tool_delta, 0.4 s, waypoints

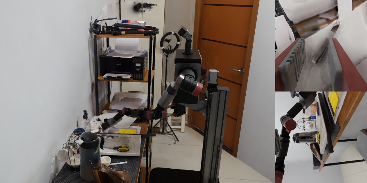R 243 885 1949, -87 17 -46, 15 98 8, 70. L -256 974 1825, -56 71 43, 61 1 79, 22. Camera 1005, 0 34 94, 100 0 0

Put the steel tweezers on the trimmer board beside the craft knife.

R500500500 L494502518500500500499
